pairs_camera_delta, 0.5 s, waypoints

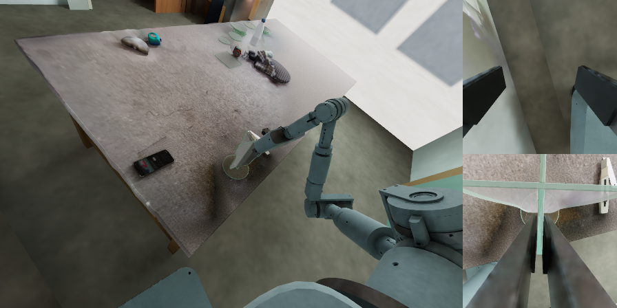R 99 -9 733, -45 31 84, 81 -25 53, 5. L -713 592 528, -50 26 83, 80 -24 56, 88. Base. Head -37 60. Camera 719, 34 -54 -77

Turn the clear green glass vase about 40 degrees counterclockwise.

R: position x=+11 y=-8 z=+5 rotation rx=+7.5 ry=-12.0 rz=-16.7 grip=-5 | base forward=+0 left=+0 turn_left=+0.0
